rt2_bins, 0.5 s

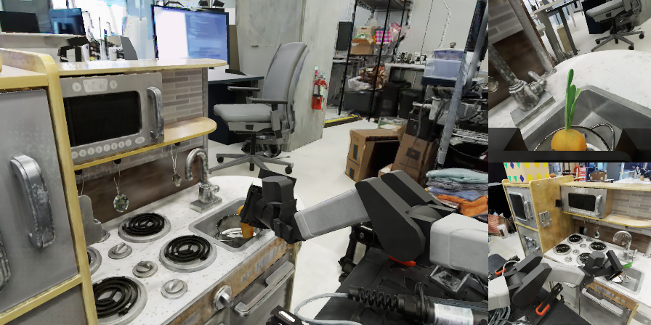R 698 -212 93, 85 -48 -23, -53 -78 -34, 32. Camera 196 399 550, 61 -71 -35, -75 -66 4

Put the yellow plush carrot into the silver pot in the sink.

0 128 128 128 128 128 128 163
